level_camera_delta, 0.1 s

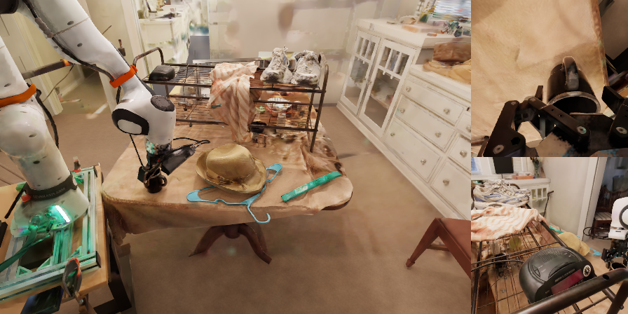R -304 611 739, -28 95 16, -50 0 -87, 89. Camera 675, 0 57 82, 100 0 0

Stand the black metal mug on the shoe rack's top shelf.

R490501507500499500500
